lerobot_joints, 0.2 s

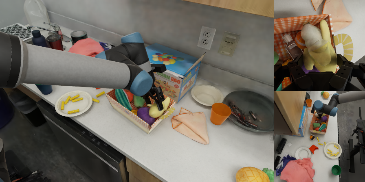R joints -198 -70 101 -125 -118 -1, 573 -162 108, -9 -46 -88, -28 -84 46, 73. Camera 105 -404 672, 60 43 -68, 58 -82 0
{"j1.pos": -197.7, "j2.pos": -69.6, "j3.pos": 101.4, "j4.pos": -125.1, "j5.pos": -117.6, "j6.pos": -1.1, "grip.pos": 86}

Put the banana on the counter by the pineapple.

{"j1.pos": -197.7, "j2.pos": -69.4, "j3.pos": 101.3, "j4.pos": -124.9, "j5.pos": -117.8, "j6.pos": -1.2, "grip.pos": 38}
